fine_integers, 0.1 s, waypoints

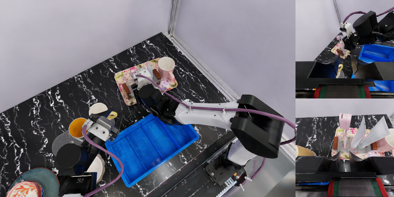R 460 -155 113, 92 -6 -40, -6 -100 0, 29. L 370 -13 234, 45 -89 -1, -88 -44 -19, 41. Camera 153 2 757, 35 -24 -91, -56 -83 0
46018,-15526,11315,25936,-792,17013,2933,36988,-1278,23433,14990,-11303,16705,4052

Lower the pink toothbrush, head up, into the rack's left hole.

44035,-15600,14745,25820,-1187,17102,2994,36315,-613,22943,14933,-11383,16387,4000
